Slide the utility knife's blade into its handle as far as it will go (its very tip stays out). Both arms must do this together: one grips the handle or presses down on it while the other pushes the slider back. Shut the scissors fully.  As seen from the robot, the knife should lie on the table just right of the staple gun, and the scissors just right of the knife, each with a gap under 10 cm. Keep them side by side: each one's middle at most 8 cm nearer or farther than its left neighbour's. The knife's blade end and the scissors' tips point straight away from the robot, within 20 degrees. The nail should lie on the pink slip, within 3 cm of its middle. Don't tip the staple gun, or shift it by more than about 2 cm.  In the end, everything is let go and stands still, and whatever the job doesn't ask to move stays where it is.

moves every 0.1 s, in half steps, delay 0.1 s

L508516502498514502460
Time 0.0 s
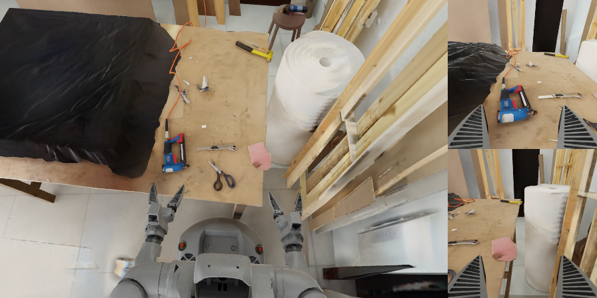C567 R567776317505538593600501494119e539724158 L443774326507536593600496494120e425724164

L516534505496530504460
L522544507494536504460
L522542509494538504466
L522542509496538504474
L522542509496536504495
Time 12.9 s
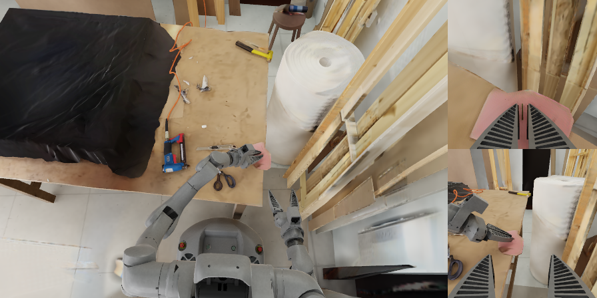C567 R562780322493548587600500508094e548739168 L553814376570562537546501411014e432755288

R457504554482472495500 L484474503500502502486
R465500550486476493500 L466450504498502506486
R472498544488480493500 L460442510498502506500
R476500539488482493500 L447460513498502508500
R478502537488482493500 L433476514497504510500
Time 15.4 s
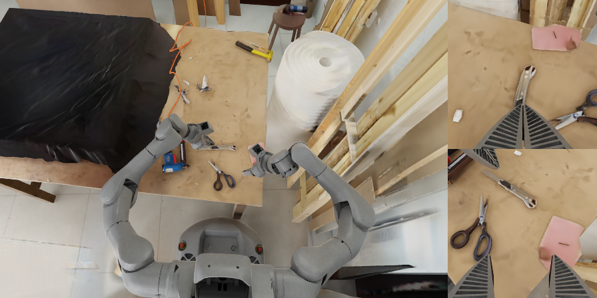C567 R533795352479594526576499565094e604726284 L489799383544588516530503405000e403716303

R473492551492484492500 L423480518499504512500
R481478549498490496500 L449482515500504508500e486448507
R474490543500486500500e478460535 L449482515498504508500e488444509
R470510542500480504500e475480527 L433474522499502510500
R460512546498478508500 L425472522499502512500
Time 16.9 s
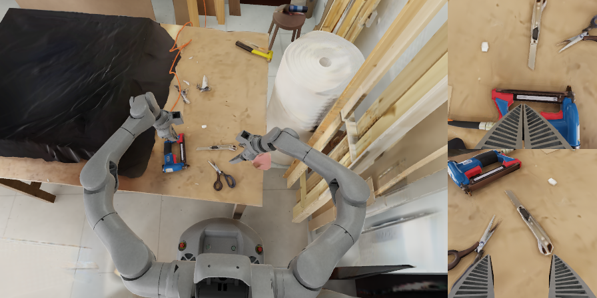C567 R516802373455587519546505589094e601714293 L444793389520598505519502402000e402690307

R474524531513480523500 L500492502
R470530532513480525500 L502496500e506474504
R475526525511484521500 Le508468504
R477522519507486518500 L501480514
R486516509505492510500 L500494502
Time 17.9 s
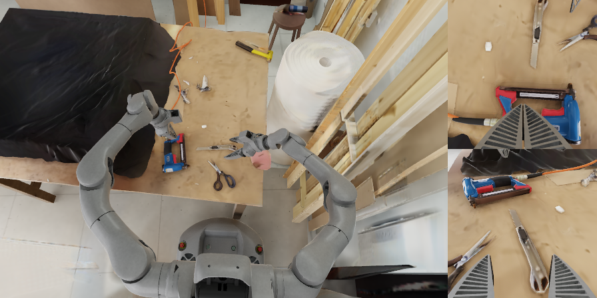C567 R507809383431571518527501596094e597725291 L445791389521598506519502402000e404683308

R490506509502494506500 L500506496
R490506509504494506500 L498506496
R490504507504496506500 Le512478503
R494504504 Le514474505
R496502502 L501488510
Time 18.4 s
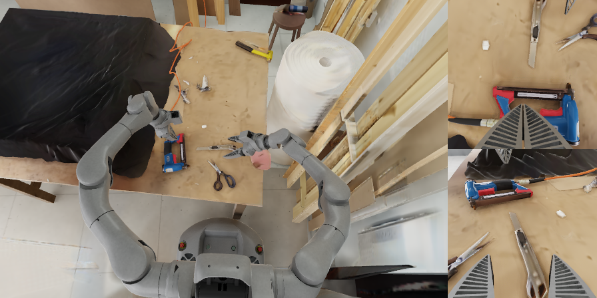C567 R506810384428567517523500597094e594728292 L445792388520598506519502402000e404681308

hold
L496506496
L496506496
hold
hold
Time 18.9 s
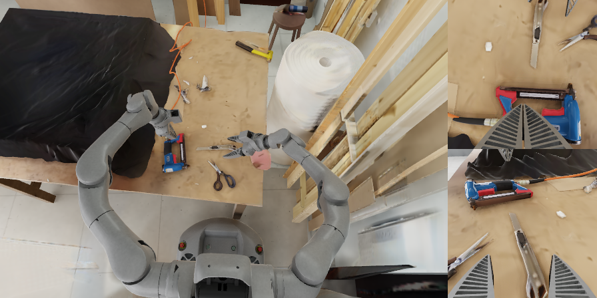C567 R505810384428567517523500597094e593729292 L444792389520598506519502402000e405679308

hold
hold
hold
R500504498
R502508498
R502512500
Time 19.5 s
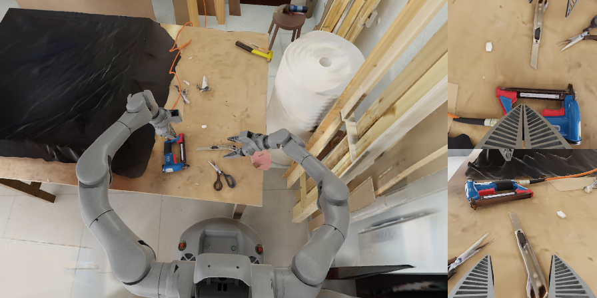C567 R505810384428567517523500597094e593729292 L444792389520598506519502402000e405679308

R502514500
R502514498500498500500
R502514498
R502512498
R502512496
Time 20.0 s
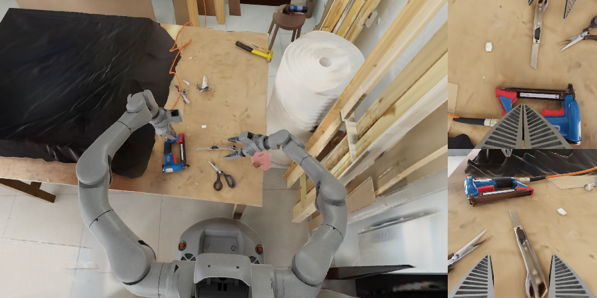C567 R506813385427567517522500597094e592730292 L444792389520598506519502402000e405679308

R502514496
R500514498
R500512498
R500510496
R502510496
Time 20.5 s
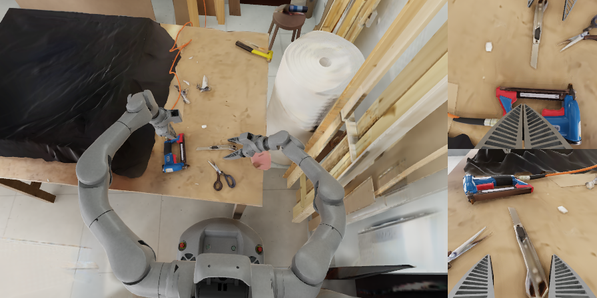C567 R506815385427566517522500597094e591731292 L444792389520598506519502402000e405679308

R502510496
R502510496
R500510496
R502510498
R502510498
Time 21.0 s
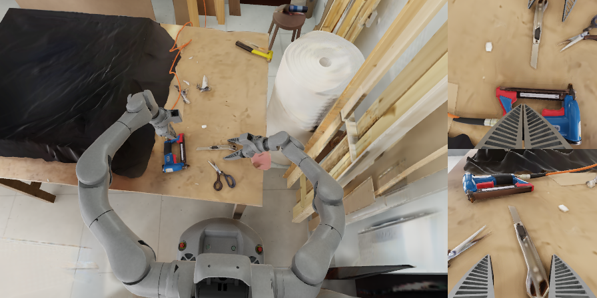C567 R506816385427566517522500597094e590732292 L444792389520598506519502402000e405679308

R502510496
R500510496
R500510496
R502510496
R502510496
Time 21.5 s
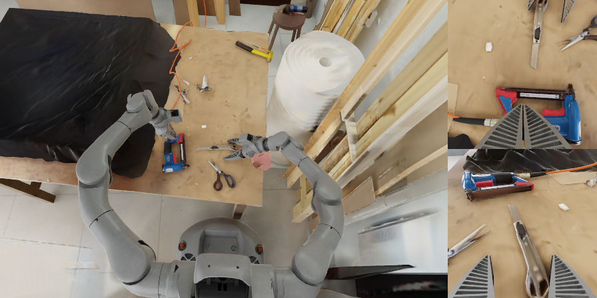C567 R506817385427566517522500597094e589733292 L444792389520598506519502402000e405679308

R502512496
R500500500
R500500500500500500500
R502500500
hold
R502498500500500500495
R504496500500500500495
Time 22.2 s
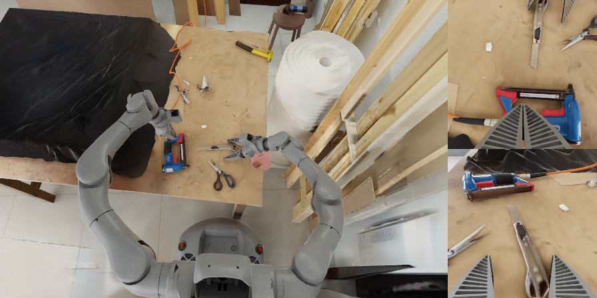C567 R506817385427566517522499598093e589733292 L444792389520598506519502402000e405679308

R504496498500500500492
R502496500500500500492
R502496502500500500492
R502496502500500500492
R502496502500500500492
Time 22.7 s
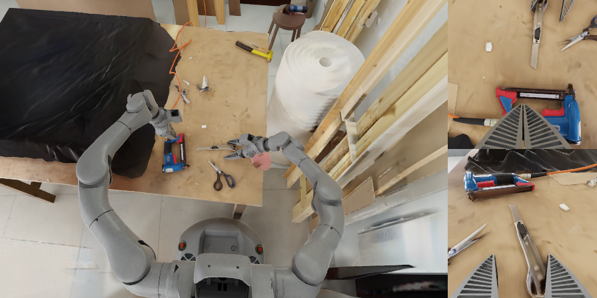C567 R506817384427566517522500598077e590733292 L444792389520598506519502402000e405679308

R500496502500500500492
R500498502500500500492
R500500500500500500492
R500502500500500500492
R500502500500500500492
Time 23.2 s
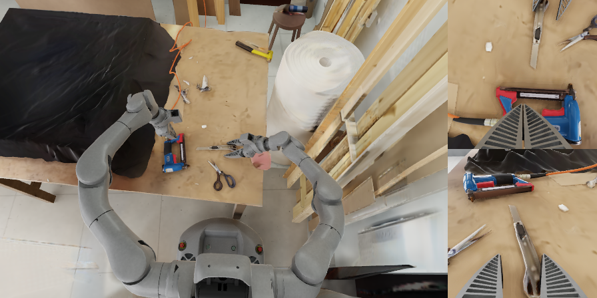C567 R506816385427566517522499598060e590732292 L444792389520598506519502402000e405679308

R500502498500500500492
R500500498500500500492
R500502498500500500492
R500502500500502500492
R500502500500502500492
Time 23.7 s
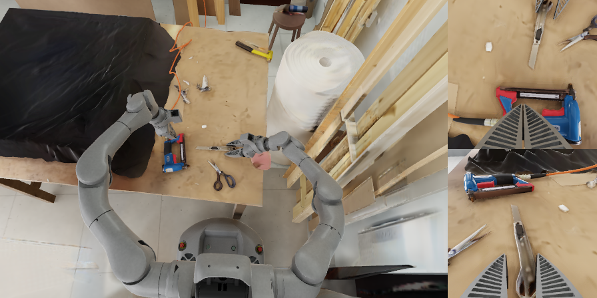C567 R506816385427566517522499598043e590732292 L444792389520598506519502402000e405679308

R502502498498500500492
R502504498498500500492
R500502500500500500492
R498500500500500500492
R500500498500500500492
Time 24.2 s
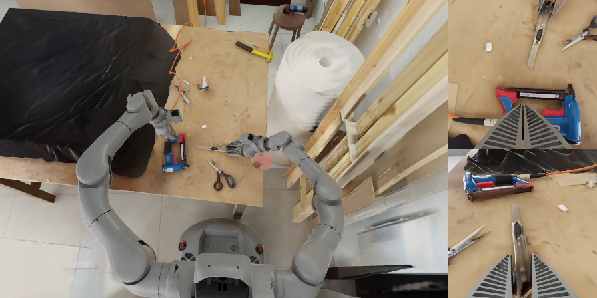C567 R506816385427566517522499598030e590732292 L444792389520598506519502402000e405679308

R500500500500500500495
R500500500500500500495
R500500502500500500506
hold
hold
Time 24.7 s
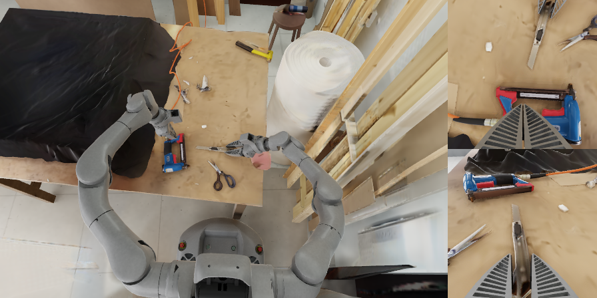C567 R506816385427566517522499598029e591732291 L444792389520598506519502402000e405679308

hold
R496470496500506500500 L500500500500500500505
R492442494500510500500
R496428496500510500500
R488434497502522500500
R476442491502534500500 Le510486503
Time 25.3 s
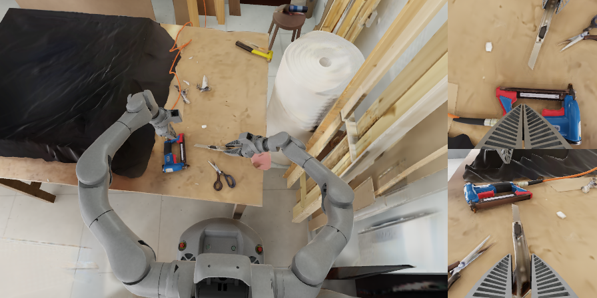C567 R503806383429566524532500595029e598727288 L444792389520598506519502402000e405679308

R473450477500536498500 Le512482503
R475452477500536498500 L502490508
R473456475500536498500e515512475
R470462471500536498500e503522482 L498504496
R468480464498536498500 L498504496
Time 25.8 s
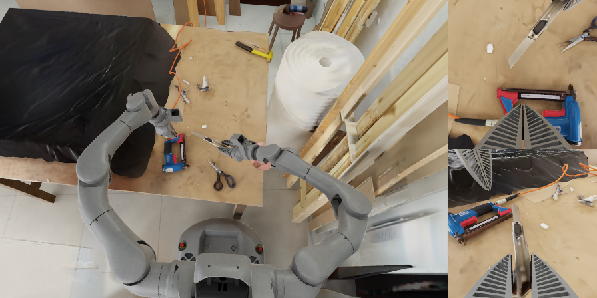C567 R497793380442566547563499578029e605726283 L445791389520598506518502402000e407677308

R466484466498534500500
R462486472500534500500
R461492474500536500500 Le512484503
R455496476502536504500 Le512484503
R453502476502536504500 L502490508
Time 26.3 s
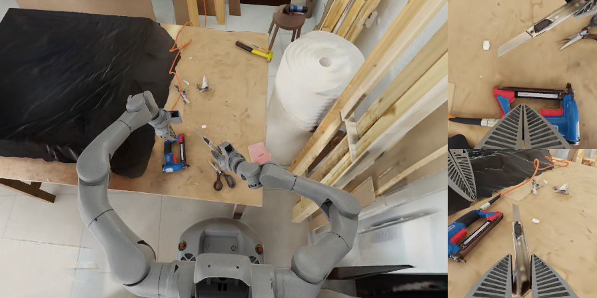C567 R491792374462567564585498553030e598731286 L444792389520598506519502402000e407676309

R454518472500536504500
R504526496504540500500 L496506494
R472488503504524502500e423236666 L496506496
R498472542514538497500e345218668
R519486555518550491500e269242632
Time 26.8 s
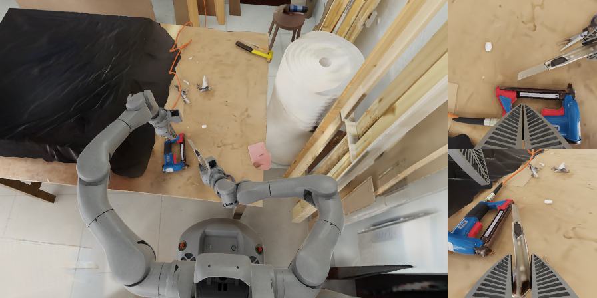C567 R477803359470572563593506537030e580721299 L444792388520598506519502402000e408675309

R521498555521558489500e238312584 Le512488503
R513502553525560489500e232384536 Le512486503
R492506540524554493500e261454496 L502492508
R465514514518544497500e312512470
R452516497512518501500 L522520497498504502500
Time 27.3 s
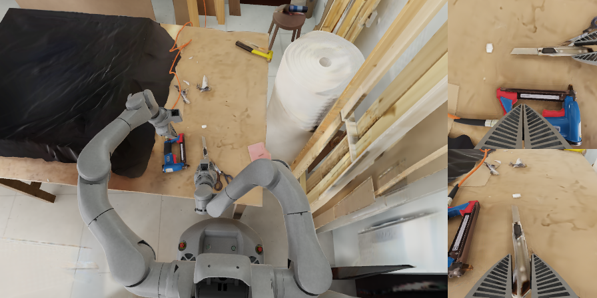C567 R478809364504568574600499496029e543700311 L445791389521598506519502402000e411674310

R474528491 L548536496498508504500
R496530498 L564546495498508506500
R496516500 L544532496
R494508500 L544532496498506502500
R494504502 L552536497498506502500
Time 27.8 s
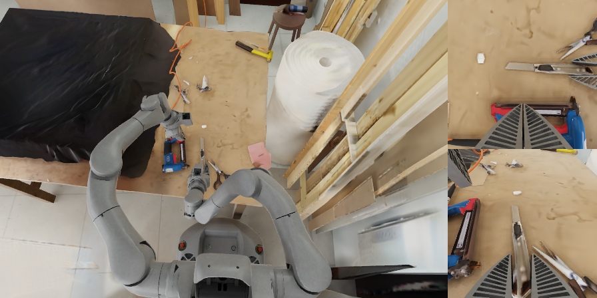C567 R476815362505567574600499494029e533705307 L456798389518598505513502401000e418677313

R494504504 L560542495498508504500
R494502504 L544532494498506504500
R496498502 L536528496498504502500
R496498502 L530524498500504502500
R496498502 L530524496
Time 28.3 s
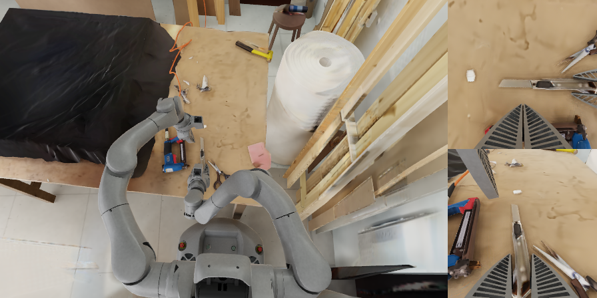C567 R476816363506567574600499494029e532706307 L467805389516599503508502400000e426681317

R496498502 L524520499500504502500
R496498500 L518516499
R496498500 L514514499
L512512497500502502500
L510510499
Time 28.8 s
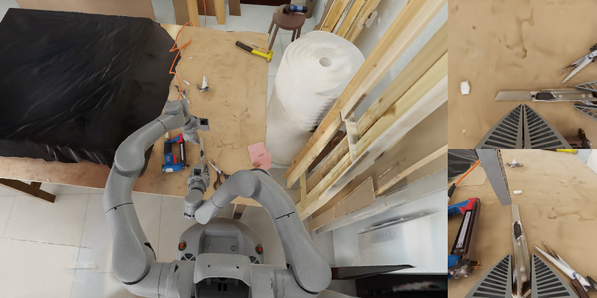C567 R476816363505567575600499494029e532706307 L472809388515599503506502400000e431683318

L508508500
L506510500500502502500
L506510500
L504508500
L502504500
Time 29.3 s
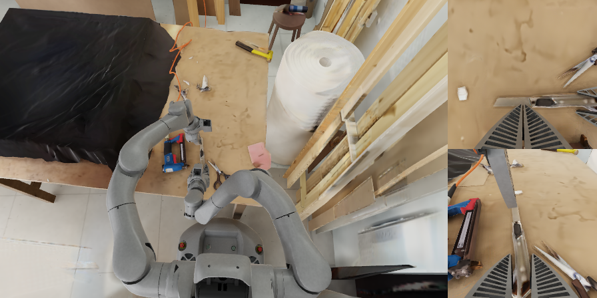C567 R475816363505566575600499494029e532706307 L474810388514599503505502400000e433684318

Le514498501
hold
L500498504
L498498504
hold
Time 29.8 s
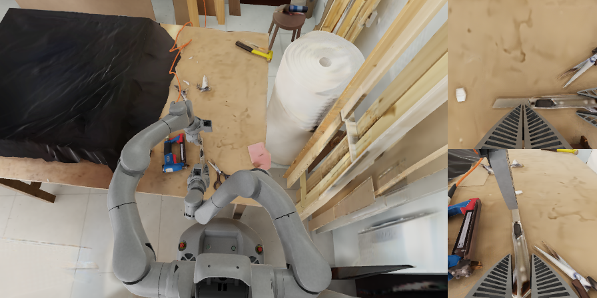C567 R475816363505566575600499494029e532706307 L474811388514599503505502400000e434684318

hold
hold
hold
hold
L504510498
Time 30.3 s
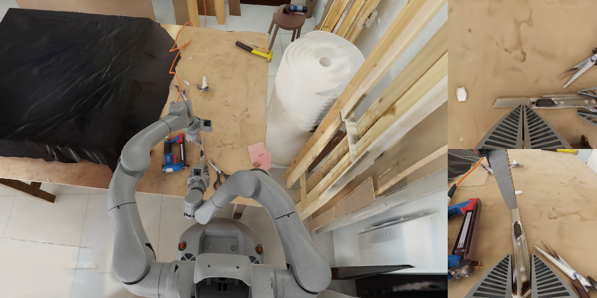C567 R475816363505566575600499494029e532706307 L474811388514599503505502400000e435684318

L510520497
L512528495
L514532493
L511526485
L507520478
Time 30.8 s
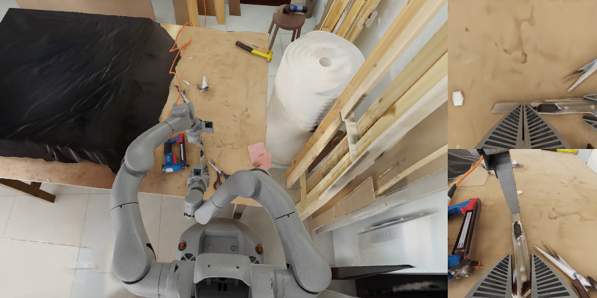C567 R475816363505566575600499494029e532706307 L476815388514599503504503400000e436686318

L501512474
L497508476
L499502474
L498500468
L496500464
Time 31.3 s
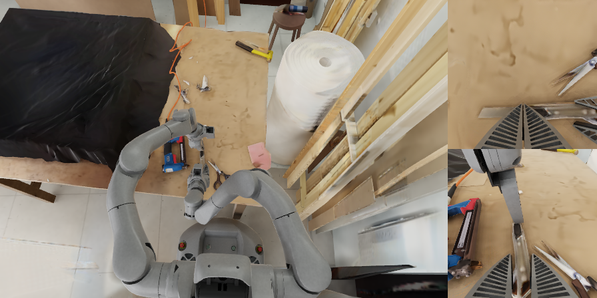C567 R475816363505566575600499494029e532706307 L477817382514599503504503400000e431685318

L496500466
L496500466
L496500464
L494500464
L494502466
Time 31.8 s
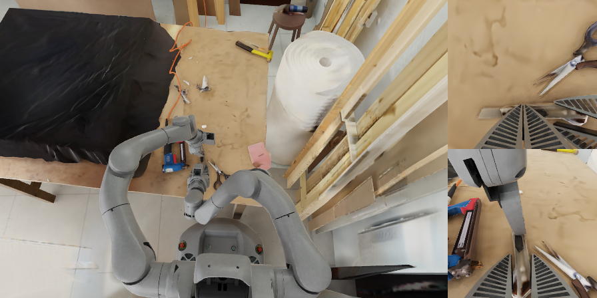C567 R475816363505566575600499494029e532706307 L477817374515599503504503400000e425682317

L495502478
L495502480
L495502480
L495502480
L495502484
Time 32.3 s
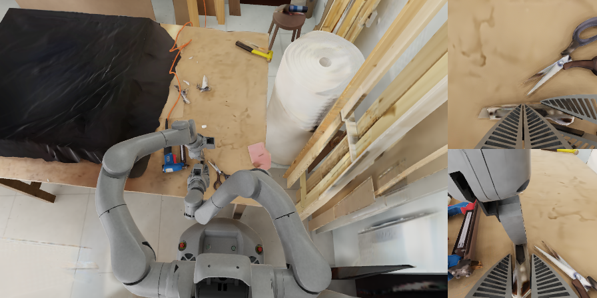C567 R475816363505566575600499494029e532706307 L478817369515599503504503400000e422681316

L495502488
L495502486
L495502484
L497502480
L497502480
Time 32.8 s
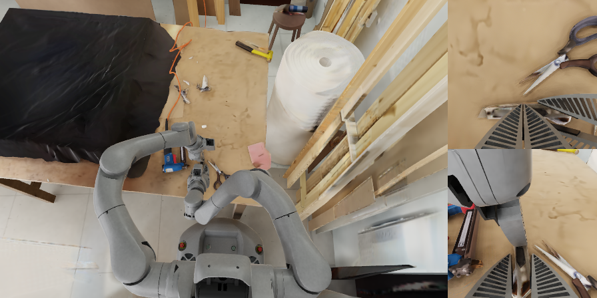C567 R475816362505567574600499494029e532706307 L477817369514599505504504400000e420681315

L497502482e494510498
L497504482e496512500
L495508488
L496508492
L496508492
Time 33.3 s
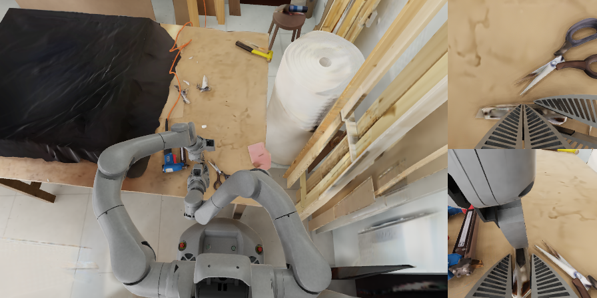C567 R475816362505567575600499494029e532706307 L478816367515599504505503400000e420680315

L495508490
L495506490
L496506492
R500498502500500500518 L494490506496500502490
R500496502500500500518 L495472520
R500494500500500500512 L484456541500494498540
R498494498 L470450548504488496540
R498494496 L472462538504488496540
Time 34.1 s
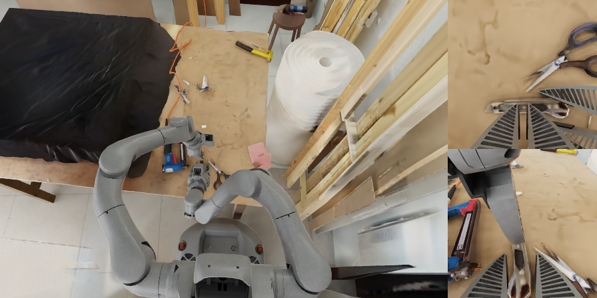C567 R476815363505566575600499494045e534704308 L474810373515599503508502400035e419679314

R507474480492494500540 L463468524502482492540
R516454461488488499540 L449470519501474490537
R517460473492488498529 L457478514502480492520
R527484485486482497510 L455476512502478492505
R537498484478474495500e577428516 L447470517501472488500
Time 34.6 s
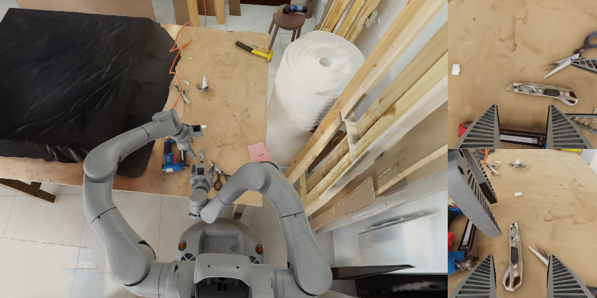C567 R479809358499572570600499503090e541694310 L466803378522597508525502403080e410676310

R532496492486484497500e550446507 L455478514502480494500e455506476
R538498494486486495500 L455478512502480494500e457508474
R537504486482480495500 L452484504500478492500
R540502490484484495500 L452488504500480492500
R538500490484482497500 L478496501500490496500
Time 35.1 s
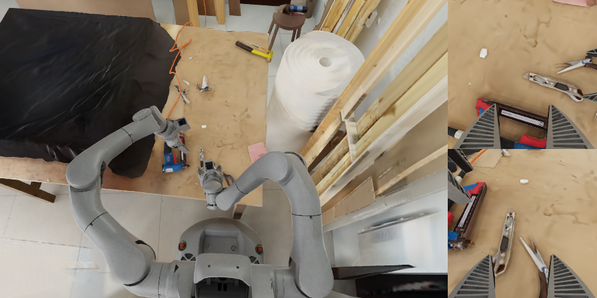C567 R487809357491581558598498519091e555682312 L454797382527595514542501409080e400676304

R535502486482480497500 L494500498
R535500488484482495500
R520498493492490496500e538490494 L498502496
R518500495494492498500e534496494
R513504489490490499500
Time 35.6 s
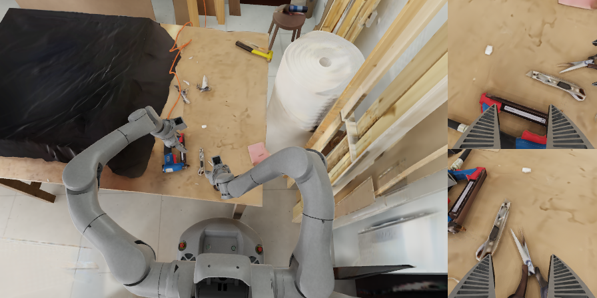C567 R493809355486586548595498531091e566675310 L454796382527595514544501410080e398677303

R515502489490490499500
R516498495494492498500
R514500493494492498500
R512502493494492498500
R512502493494492498500
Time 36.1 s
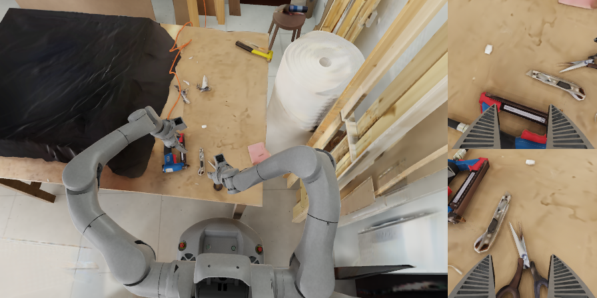C567 R496809354484589542593500537091e570672309 L454796382527595514544501410080e398677303

R512502493494494498500
R508500496
R504500496
R502502494
R502502494e506506500
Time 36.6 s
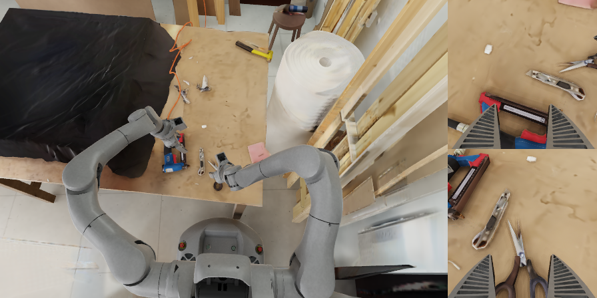C567 R497809354483590540592500540091e571671308 L454796382527595514544501410080e398677303

R502502494
R500502494
R498502496
R498502496
R498500496
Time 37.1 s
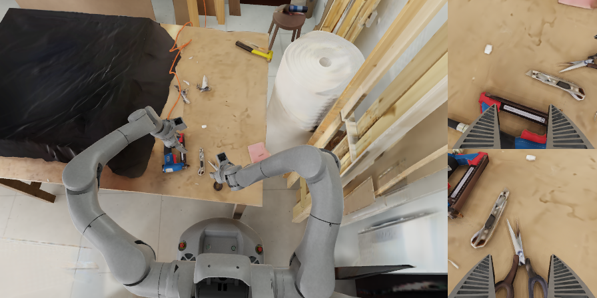C567 R498810353483591539592500540091e572671308 L454796382527595514544501410080e398677303

R498500498
hold
hold
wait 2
R502512500500498500495
R506520498500496500495
